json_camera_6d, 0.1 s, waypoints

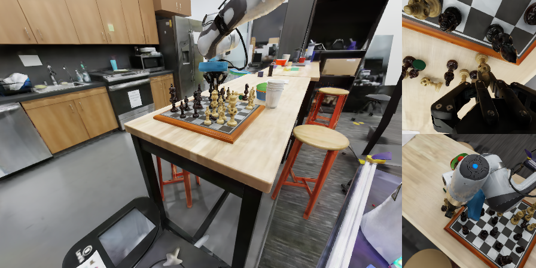R 85 -268 881, 11 67 73, -96 -10 25, 18. Camera 271, -3 -87 -49
{"arm": {"position": [0.085, -0.268, 0.881], "rotation": [-0.242, 0.731, -0.639, -0.964, -0.104, 0.245], "gripper": 0.018}}

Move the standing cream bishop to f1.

{"arm": {"position": [0.085, -0.268, 0.876], "rotation": [-0.241, 0.727, -0.643, -0.965, -0.107, 0.241], "gripper": 0.000}}
